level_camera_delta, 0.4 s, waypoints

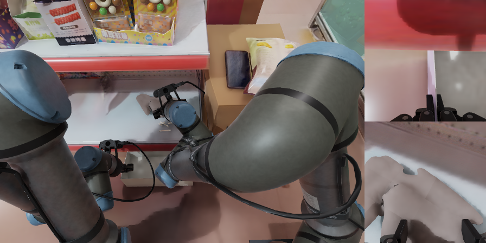R -74 746 514, -23 74 63, 91 -7 42, 67. L -256 879 279, 10 97 21, 99 -11 3, 5. Camera 945, -1 86 51, 100 1 0

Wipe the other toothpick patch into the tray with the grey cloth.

R500500500500500500499 L505501501500500500499
